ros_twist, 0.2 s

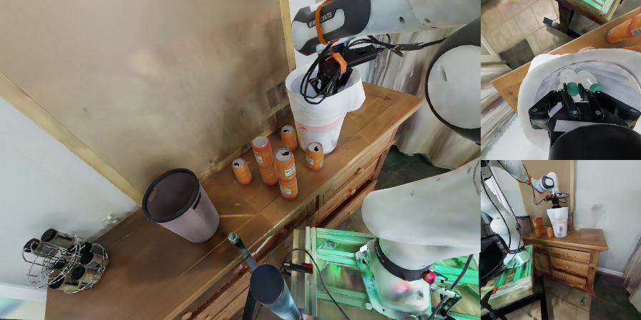R 171 -436 264, -1 0 -100, 92 38 -1, 33. Camera 229 228 725, 34 -60 -73, -94 -21 -27

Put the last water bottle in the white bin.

twist: {linear: {x: -0.001, y: -0.001, z: 0.004}, angular: {x: 0.00, y: 0.00, z: 0.00}}
gripper: {position: 0.047}
